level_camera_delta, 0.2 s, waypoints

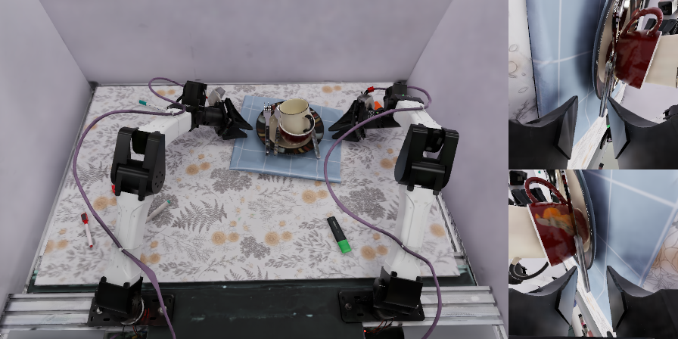R 262 784 616, -84 46 28, 46 88 -9, 35. L -20 785 620, 84 47 26, 47 -88 9, 35. Camera 831, 1 86 52, 100 -1 0

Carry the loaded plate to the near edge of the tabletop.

R487507506500500498501 L515505507500501500501
